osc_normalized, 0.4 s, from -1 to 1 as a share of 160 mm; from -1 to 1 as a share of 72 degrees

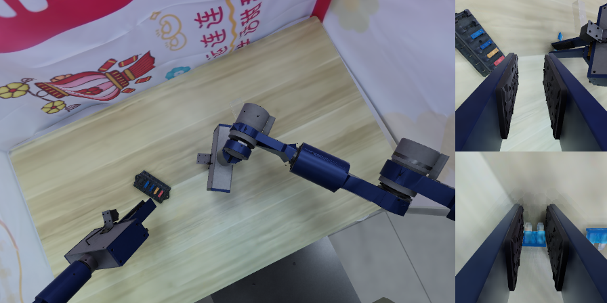R 474 37 14, 10 15 -98, 85 -53 1, 16. L 435 224 143, 35 -60 -72, -16 -79 59, 18. Camera 372 51 868, 14 -8 -99, -43 -90 1

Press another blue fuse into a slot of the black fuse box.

[0.000, 0.011, 0.057, 0.003, 0.000, 0.003, 0.74, 0.000, 0.000, 0.000, 0.000, 0.000, 0.000, 0.57]
